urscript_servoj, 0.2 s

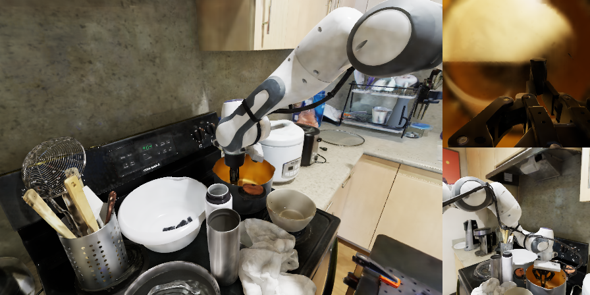R joints -10 38 2 -101 0 136 -48, 646 -91 39, -1 -2 -100, -62 79 -1, 11. Camera 205 443 542, 62 -66 -42, -73 -68 -2
servoj([-0.1758, 0.6565, 0.0341, -1.7634, -0.0036, 2.3747, -0.8437])
rq_move(221)

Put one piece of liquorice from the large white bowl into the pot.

servoj([-0.1893, 0.6977, 0.0460, -1.7250, 0.0034, 2.3857, -0.8786])
rq_move(255)
